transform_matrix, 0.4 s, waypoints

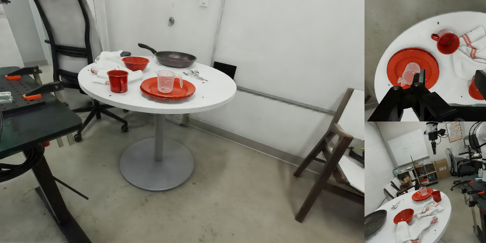R 370 -132 412, 17 4 -98, 3 100 4, 66. Camera 22 -762 341, 69 50 -52, 64 -76 11
matrix: -0.985 0.033 0.172 0.370 0.040 0.998 0.038 -0.132 -0.171 0.044 -0.984 0.412; gripper: 0.066

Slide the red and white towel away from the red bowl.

matrix: -0.983 0.069 0.170 0.473 0.077 0.996 0.041 -0.024 -0.166 0.053 -0.985 0.350; gripper: 0.016
